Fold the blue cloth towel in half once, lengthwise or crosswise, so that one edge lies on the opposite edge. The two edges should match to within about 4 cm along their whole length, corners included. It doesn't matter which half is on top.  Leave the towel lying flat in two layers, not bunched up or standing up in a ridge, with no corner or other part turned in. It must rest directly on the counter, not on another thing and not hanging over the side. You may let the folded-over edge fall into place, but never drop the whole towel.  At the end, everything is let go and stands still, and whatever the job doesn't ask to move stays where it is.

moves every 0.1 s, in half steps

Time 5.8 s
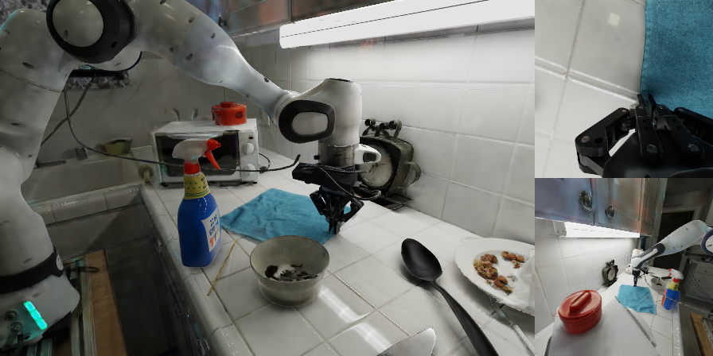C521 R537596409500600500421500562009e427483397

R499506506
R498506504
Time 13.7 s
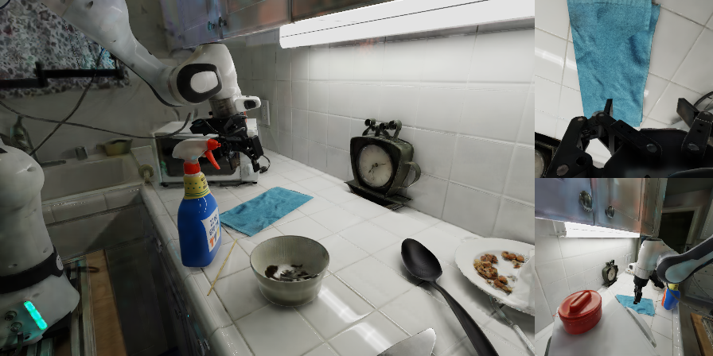C521 R481572456518598506422511561088e384457387

R482490490508498495500
R490502495505500497500
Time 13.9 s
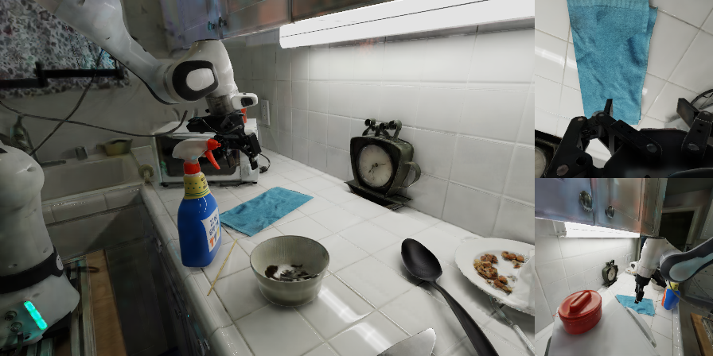C521 R479571455519598507422511561088e382457385

R493506497
R494506499
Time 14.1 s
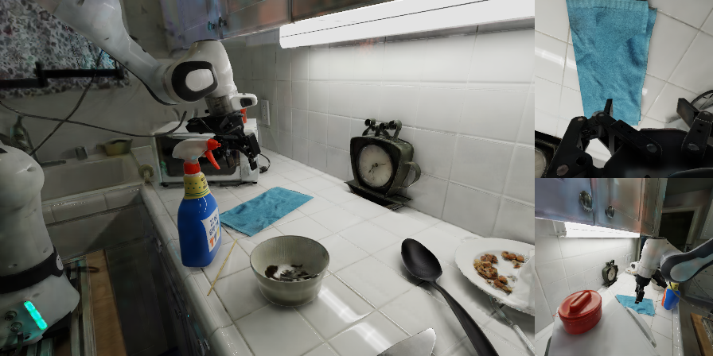C521 R479571455519598507422511562088e382457385

R496504498
R496504498
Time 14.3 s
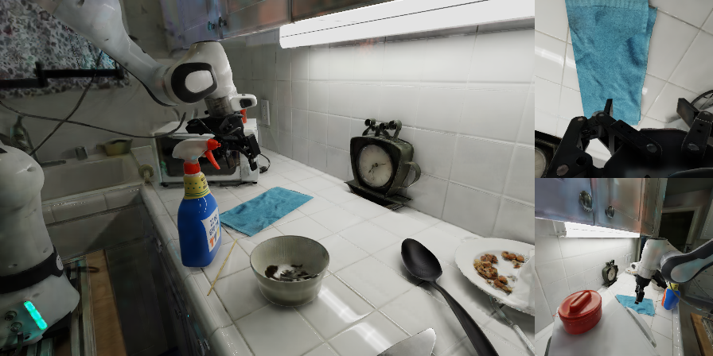C521 R479572455519598508422511562088e382457385

R496502498
R496498498
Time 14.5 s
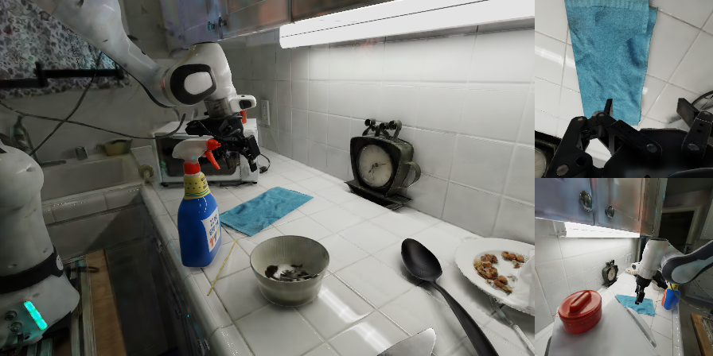C521 R479572455520598508422511562088e382457384

R497496499
R498496501
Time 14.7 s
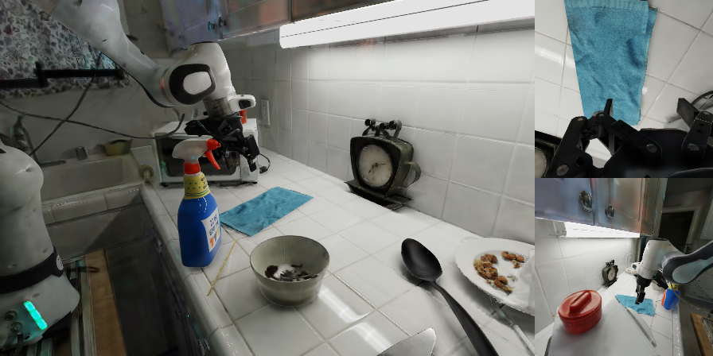C521 R479572455520598508422510562088e381457384

hold
hold
